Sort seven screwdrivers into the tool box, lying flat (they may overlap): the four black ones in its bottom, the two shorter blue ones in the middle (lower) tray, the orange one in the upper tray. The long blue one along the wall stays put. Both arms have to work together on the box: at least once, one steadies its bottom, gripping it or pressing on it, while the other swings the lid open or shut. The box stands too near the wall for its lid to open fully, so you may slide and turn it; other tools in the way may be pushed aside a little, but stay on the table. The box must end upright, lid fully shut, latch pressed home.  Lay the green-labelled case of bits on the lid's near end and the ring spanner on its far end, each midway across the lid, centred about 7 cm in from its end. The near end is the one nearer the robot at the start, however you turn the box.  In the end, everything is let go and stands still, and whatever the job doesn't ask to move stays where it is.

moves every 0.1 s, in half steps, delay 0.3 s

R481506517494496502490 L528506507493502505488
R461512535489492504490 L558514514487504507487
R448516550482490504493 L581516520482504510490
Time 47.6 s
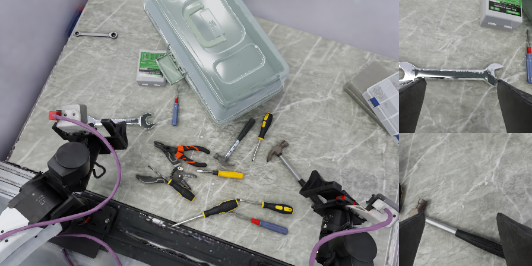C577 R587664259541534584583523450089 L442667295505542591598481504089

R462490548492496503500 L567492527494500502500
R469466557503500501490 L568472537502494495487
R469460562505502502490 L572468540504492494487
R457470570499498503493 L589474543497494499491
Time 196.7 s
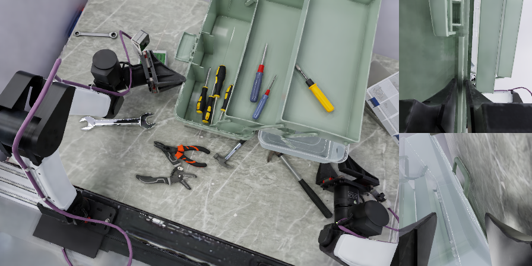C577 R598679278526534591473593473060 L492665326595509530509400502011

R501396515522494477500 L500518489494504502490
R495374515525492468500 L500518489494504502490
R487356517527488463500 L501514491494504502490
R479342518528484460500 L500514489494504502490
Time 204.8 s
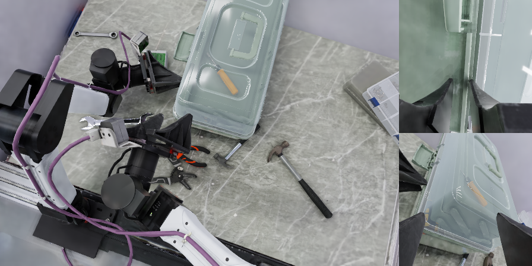C577 R489637292525501597573434482089 L490667326596511526510401504020

R586480472506504511500 L466488542536494513500
R602486464505504509500 L464490549541492515500
R580480474505502509500 L464492549534488513500
R578472475507500513500 L474480552540490511506
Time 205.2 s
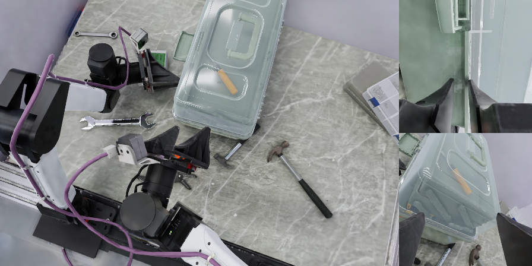C577 R499635285525501597571432483089 L489667326597511522513401495017

R577478473506500511500 L487464553548496511500
R594490465505498507500 L488456562557496512500
R574490474505498507500 L489452559551496507500
R572488475505498509500 L485454558552494509507
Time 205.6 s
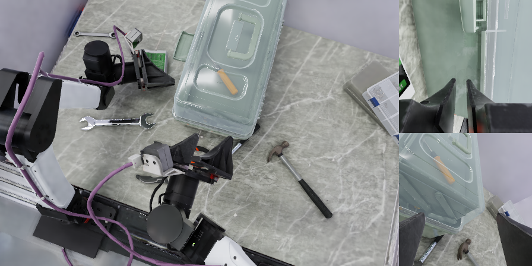C577 R511634280527501596571433481089 L484671328596517524520402491012

R574488474505496507500 L485454558554494509500
R590496466 L482452564557496512500
R573496472 L485448560551494507500
R571496473 L483448565556494510506
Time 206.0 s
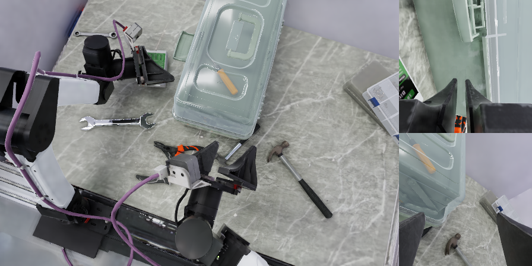C577 R521632276527501596572434480089 L484672331595519524524405479010

R570504471 L480450569562496512500
R565516475496496495500 L481448566559496511500
R558512477 L481448572564496513506
R543510483 L480454571567496515500
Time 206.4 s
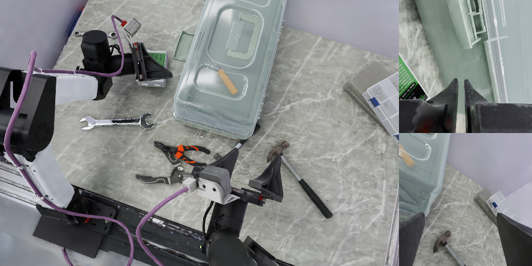C577 R532629271528499596575437478089 L482672334595520525527410467007

R530522489494496494500 L484460574572496517490
R521524493494496494500 L486464579575496520500
R511520496496496495500 L492474579577494519500
R508522497496496495500 L496480578578494521500
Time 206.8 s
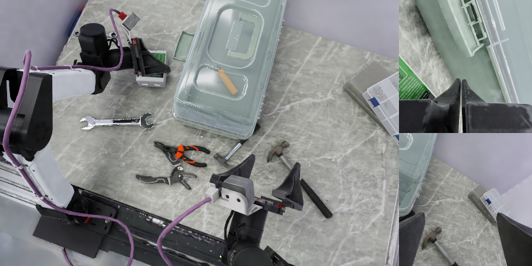C577 R540628268528499596575438477089 L481672338594520526531419450001

R509520497497496497500 L500482572575494520500
R508520497 L504476571572494519500
R508516497 L506466570569494514500
R506506498 L506456566559494511500
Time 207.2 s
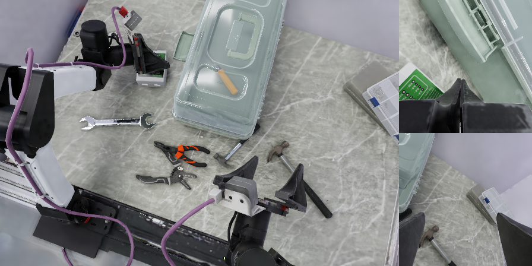C577 R541628267528499596574437478089 L480675343593522529536435434000

L505460562554494509500
L504464560550492510500
L505470562550492510500
L504474560550492510500
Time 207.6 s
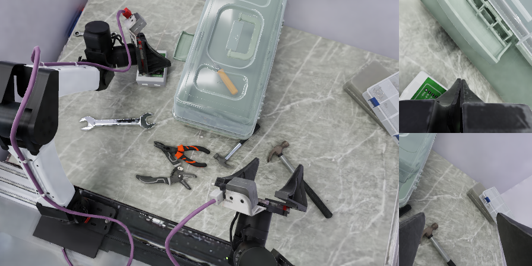C577 R542631267527500596573435480089 L481677345593522531538449422000

L504476558546490509500
L500476553537490508500
L496476548530488506500
L495474546525488504500
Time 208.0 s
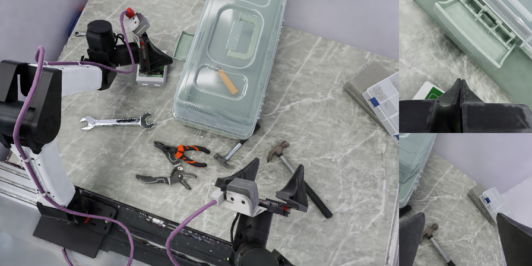C577 R542630267526500596574435480089 L482677348593521531537461416000

L494474544522488503500
L494474542520488503500
L494474542520488503500
L494476538518488504500
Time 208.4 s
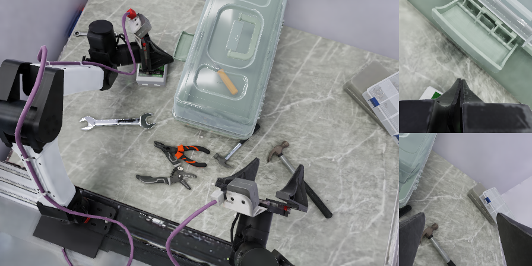C577 R542630267526500596574435480089 L483677348593520532537466413000

L496476531515490501500
L498478520511494500500
L501478510508498497500
L504480505508502497500
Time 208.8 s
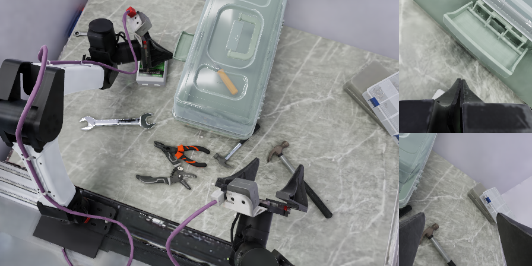C577 R542630267526500596574436480089 L482677352591521537541471414000

L504480501505504496500
L504482499503504497500
L503488497
L504490492
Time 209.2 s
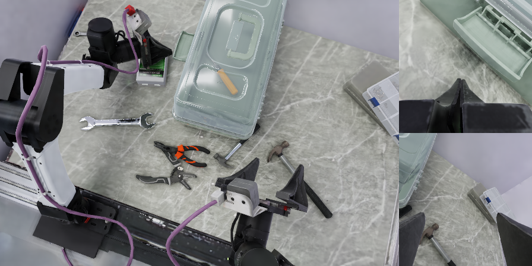C577 R542630267526500596574436480089 L482677354589520540544474414000

L504492492
L504492492
L502492495
L501492496
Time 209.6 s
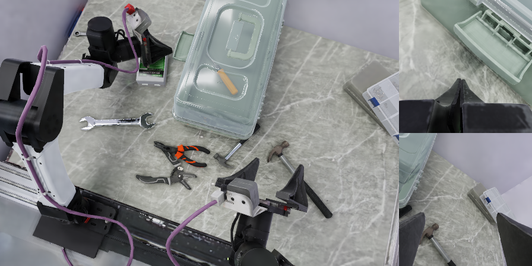C577 R542630267526500596574436480089 L482676355589519540544475414000

L499494498
L499494498
L500494500
L500494500
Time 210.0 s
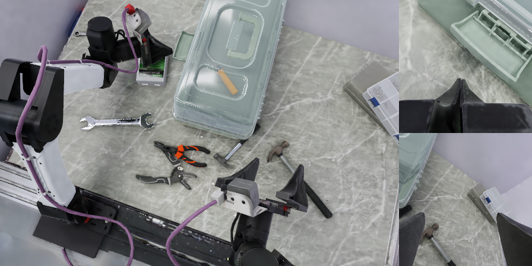C577 R542630267526500596574436480089 L482676354590519539543475413000

L500496500
L500496500
L510496499
L521496495
L532494493
L541490490
L532472495
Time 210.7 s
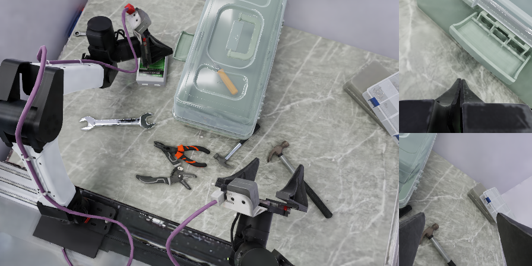C577 R542630267526500596574436480089 L482675354590519538542474413000

L520454502
L508442506503494501500
L510434503
L515446501
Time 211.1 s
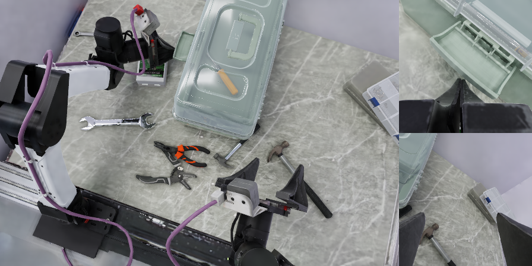C577 R542630267526500596574436480089 L488673352591518536540474412000

L517464500
L523488498492496503500
L525504498491494503500
L523510498493494505500
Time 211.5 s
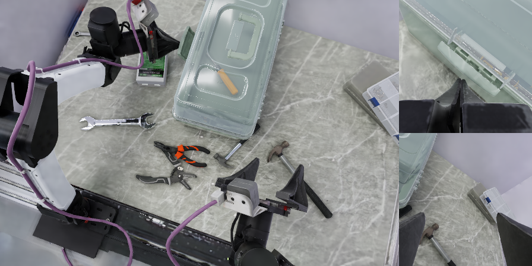C577 R542630267526500596574436480089 L489662352591516537540477411000

L522510501495494504500
L518508502497494503500
L518508504497494503500
L518506504497494503500
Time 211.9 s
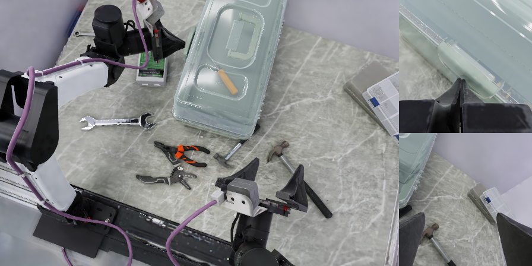C577 R542630267526500596574436480089 L493660350592517536540476411000

L518506502
L517506500
L516506498
L516506498
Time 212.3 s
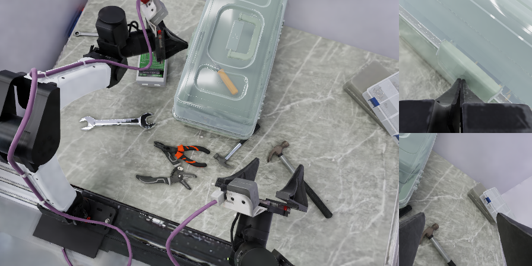C577 R542630267526500596574436480089 L494660350591518538541476412000

L516506498
L516506497
L516504497
L513504495
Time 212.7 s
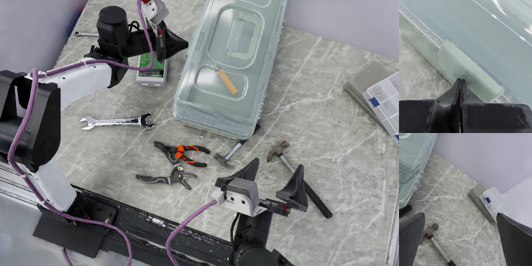C577 R542630267526500596574436480089 L494661351590518539543475413000

L513504493
L510504492
L508504493
L506504494
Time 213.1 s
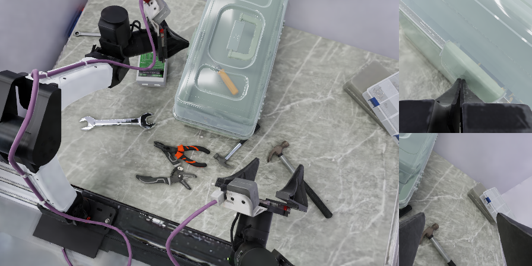C577 R542630267526500596574436480089 L495661351589519541544475414000

L506504494
L506504494
L476502492
L446498491
L418496489
L416496490
L414502492494486502514
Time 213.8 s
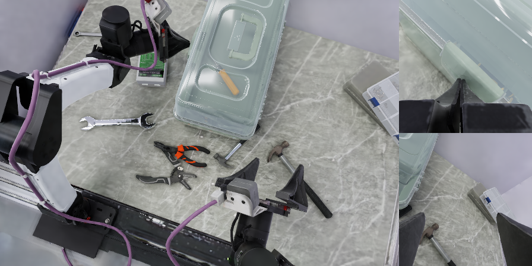C577 R542630267526500596574436480089 L495660351589519540544476414000

L415508500490470508510
L421520498483456512521
L420522507477444514510
L418526514476436517519
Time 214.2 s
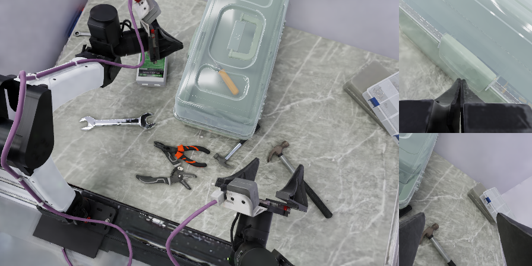C577 R542630267526500596574436480089 L490659348591518536540474412006

L416536515472432516512
L415542513470432517520
L416546508470430517513
L412546508471430519520
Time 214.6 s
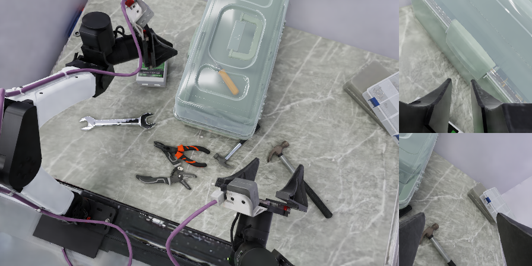C577 R542630267526500596574436480089 L485658346583525549555470422028

L409544507471430519512
L407542507471430519520
L406544504471428519512
L415542505476442517509
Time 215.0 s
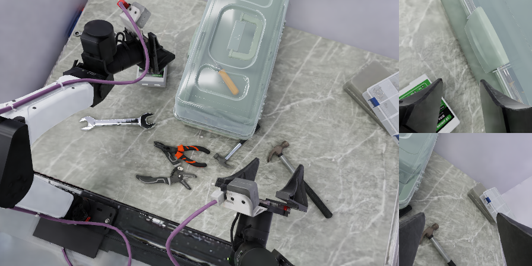C577 R542630267526500596574436480089 L480661345568536563573466441050

L416542502478446516512
L416540502480448516512
L418536501480448516508
L429526502486458514500
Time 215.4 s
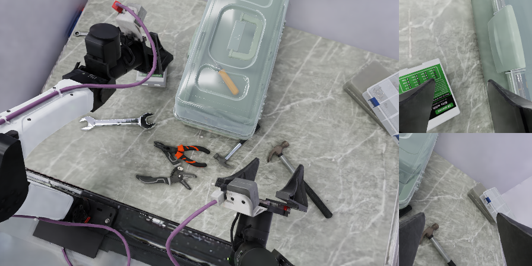C577 R542630267526500596574436480089 L476663344551547572586465462067

L431520503489460512512
L430516506490460514512
L429512508490458514509
L429510508490458514500
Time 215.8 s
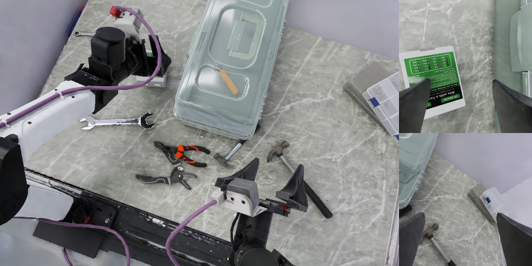C577 R542630267526500596574436480089 L473667343539555574591466477079

L434502513495464510500
L440498515499470509500
L446496515501476508500
L448494516503480508500
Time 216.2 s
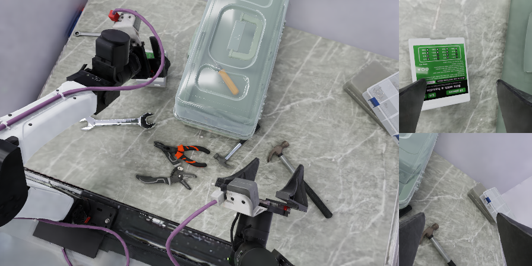C577 R542630267526500596574436480089 L470669341529561573594469489088

L451492517505482507500
L454492519505482507500
L460492514505486507500
L466496512502488506500
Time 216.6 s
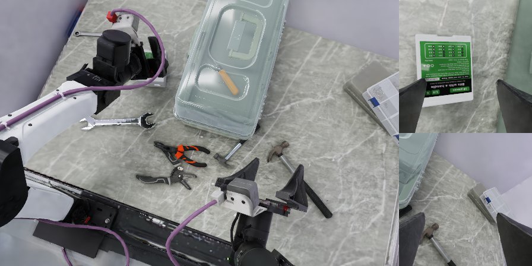C577 R542630267526500596574436480089 L469670341526563573595469493088

L475500509501492504500
L487504505
hold
L504502499
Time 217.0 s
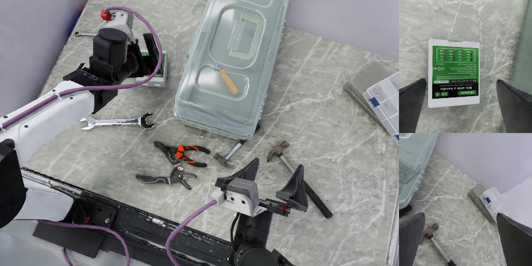C577 R542630267526500596574436480089 L465669342520562576596472498088

L504502499
L504502499
L504502499
L504502499
L504502499
L504502499
L504502499
L502502499
L502502499
L503518514500504500500
L504534530500506500500
L504554530500506500500
L502572525
L505556513
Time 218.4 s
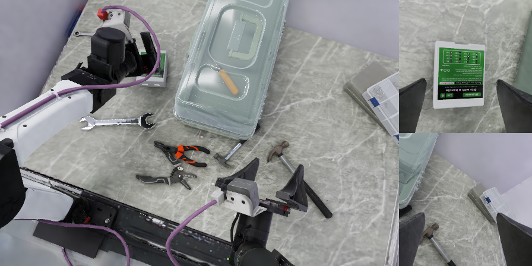C577 R542630267526500596574436480089 L463669343518562577596472499088

L509536507
L515524501
L522520496501504504500
L523524494498504511500
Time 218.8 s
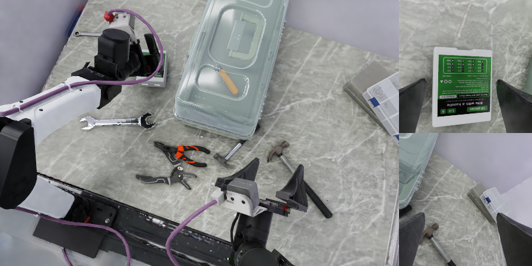C577 R542630267526500596574436480089 L464676347519562576596472499088

L523526494498502518500
L518528496498500530500
L512530498499500540500
L505538496499500545500
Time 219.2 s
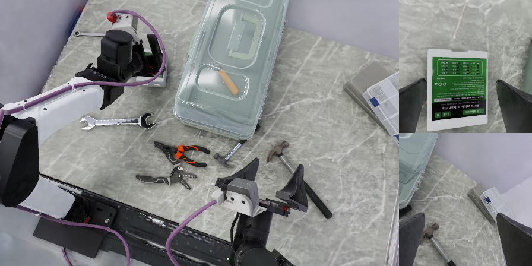C577 R542630267526500596574436480089 L466676347520561577596473497088

L497542497496498544500
L490544495496498537500
L486542496495498529500
L485538495497498520500
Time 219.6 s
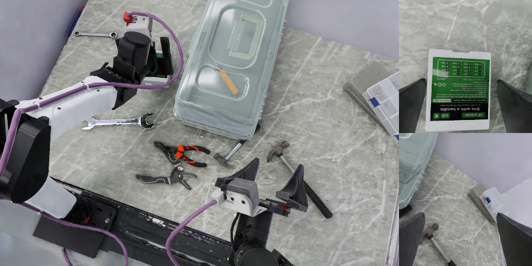C577 R542630267526500596574436480089 L470678347512562578599487495088

L484536497496498514500
L489534498498498511500
L489532498497498510500
L490530495497498510500
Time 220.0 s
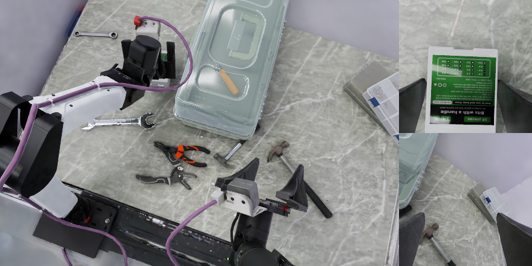C577 R542630267526500596574436480089 L470681347506563577600497495088

L490526495497498510500
L490522497498498507500
L490522497498498507500
L490522497498498507500
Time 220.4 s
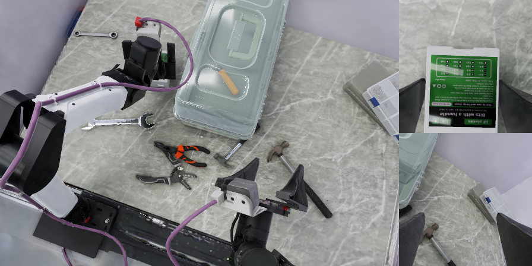C577 R542630267526500596574436480089 L470683347505563577600498495088

L490522495498498507500
L492518494498498507500
L494512494
L495508493
L495508493
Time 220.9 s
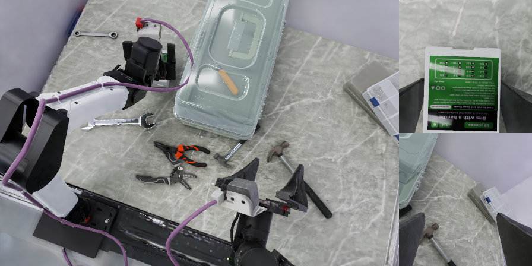C577 R542630267526500596574436480089 L469684347503563577600500496088

L496506495
L496506495
hold
hold
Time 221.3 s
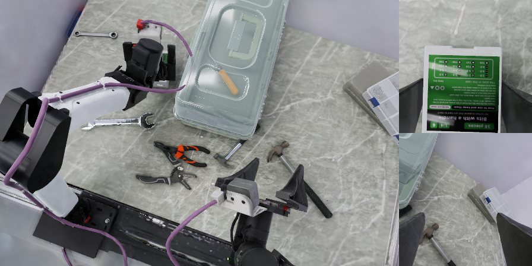C577 R542630267526500596574436480089 L469685347502563577600501496088

hold
hold
hold
L502500499497500499460
